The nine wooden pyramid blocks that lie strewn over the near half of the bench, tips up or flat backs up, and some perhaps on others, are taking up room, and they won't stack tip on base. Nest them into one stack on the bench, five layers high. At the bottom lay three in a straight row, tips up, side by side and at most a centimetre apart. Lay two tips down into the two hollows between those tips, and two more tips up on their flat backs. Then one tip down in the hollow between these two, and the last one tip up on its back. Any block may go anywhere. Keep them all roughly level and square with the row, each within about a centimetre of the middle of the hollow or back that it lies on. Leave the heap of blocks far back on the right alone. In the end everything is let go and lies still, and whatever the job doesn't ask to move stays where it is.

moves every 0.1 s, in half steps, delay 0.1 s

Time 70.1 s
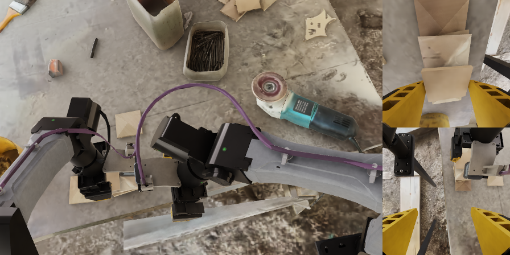C566 R474679291446584492483499599093 L430706305502600493516493401067

L498502504
L500502500
hold
hold
L500502500501500502527
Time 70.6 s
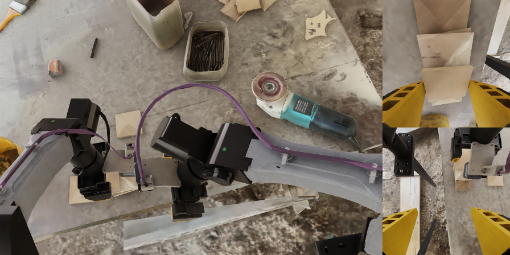C566 R474679291446584492483499599093 L429706305502600494516494401067

L500500500501500502527
L500500500501500502524
L498494501
L500478503
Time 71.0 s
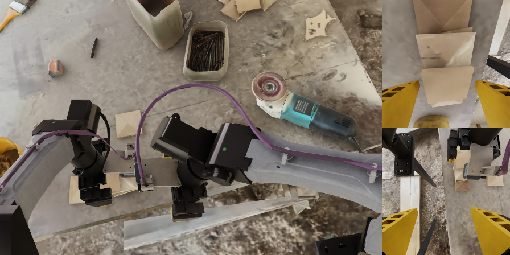C566 R474679291446584492483499599093 L429707305502600494516494401093

L499464506
L499436506
L500410503
L499398496
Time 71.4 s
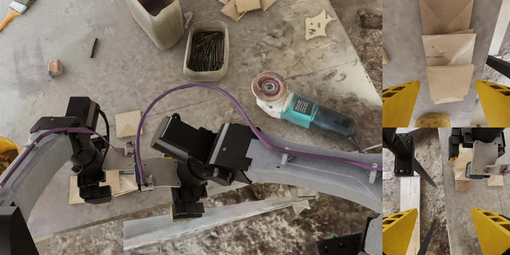C566 R474679291446584492483499599093 L429703308502600496516496401093

L499394486
L506426508
L512456534498500501500
L518484550
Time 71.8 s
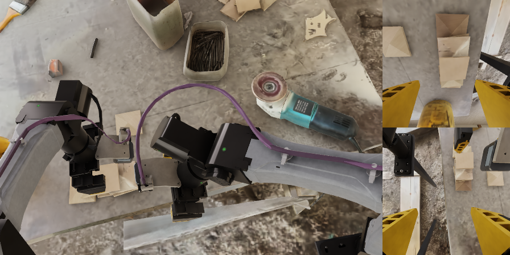C566 R474679291446584492483499599093 L430692312502600499516499401093

L521506560
L526510567496500501500
L528504573500498503500
L529504574
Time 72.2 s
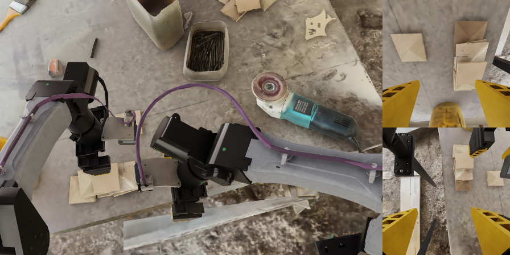C566 R474679291446584492483499599093 L432695324502600498515498401093

L529506577503496503500
L526510569
L518506545
L516510533500496503500
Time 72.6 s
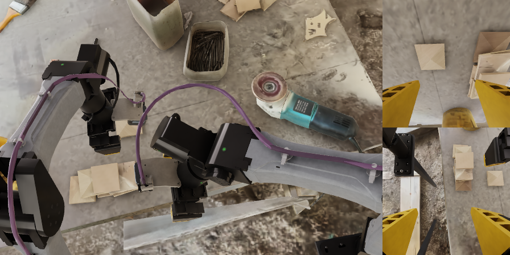C566 R474679291446584492483499599093 L435698336502600501515501401093

L515512524
L516514526
L517514530
L514512527
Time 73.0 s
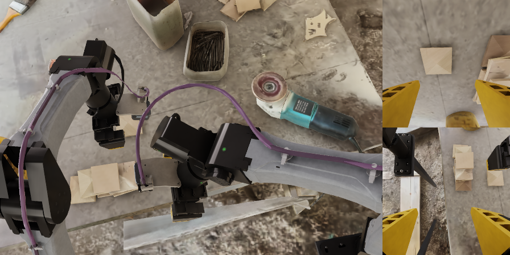C566 R474679291446584492483499599093 L436702339501600500515499401093

L513506526
L513504526504498502500
L514504527507498502500
L514504527507498502500
